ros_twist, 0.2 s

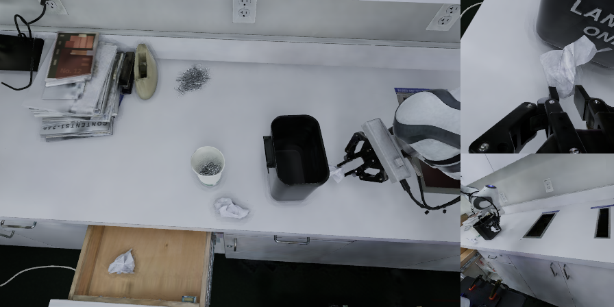R 544 98 85, -4 48 -87, 91 37 16, 24. Camera 227 397 792, 45 0 -89, 1 -100 0

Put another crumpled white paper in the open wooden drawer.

twist: {linear: {x: -0.057, y: -0.043, z: 0.190}, angular: {x: -0.09, y: -0.07, z: 0.12}}
gripper: {position: 0.000}
